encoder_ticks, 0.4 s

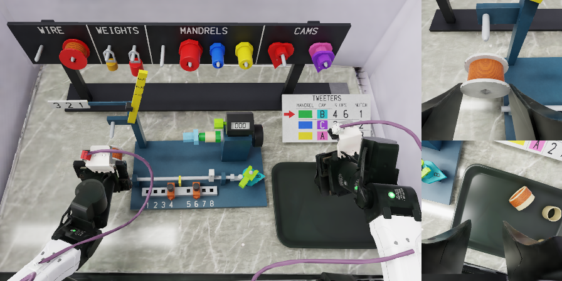R joints -6 61 58 -48 -13 -17, 268 -305 191, 62 17 -76, 27 -96 1, 47. L joints -21 63 19 30 -22 -4, 332 239 136, 97 0 -25, 0 -100 -2, 66. Camera -24 5 951, 46 -3 -89, -2 -100 3
1978,2747,2705,1498,1895,1858,47,1805,2770,2260,2384,1803,1999,66

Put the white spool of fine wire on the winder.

1978,2747,2705,1498,1895,1858,46,1806,2767,2288,2404,1797,2002,25
